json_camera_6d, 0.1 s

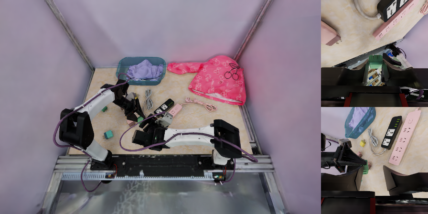R -58 84 774, -3 -56 83, 78 51 37, 66. L -115 65 802, 63 49 60, 76 -54 -36, 41. Camera 856, -3 -49 -87
{"right": {"position": [-0.058, 0.084, 0.774], "rotation": [0.630, -0.655, -0.417, 0.776, 0.510, 0.370], "gripper": 0.066}, "left": {"position": [-0.115, 0.065, 0.802], "rotation": [-0.147, -0.684, 0.714, 0.763, -0.538, -0.358], "gripper": 0.041}}

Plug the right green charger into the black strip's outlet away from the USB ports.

{"right": {"position": [-0.089, 0.096, 0.757], "rotation": [0.699, -0.605, -0.382, 0.704, 0.487, 0.517], "gripper": 0.066}, "left": {"position": [-0.107, 0.049, 0.798], "rotation": [-0.141, -0.717, 0.682, 0.720, -0.548, -0.427], "gripper": 0.026}}
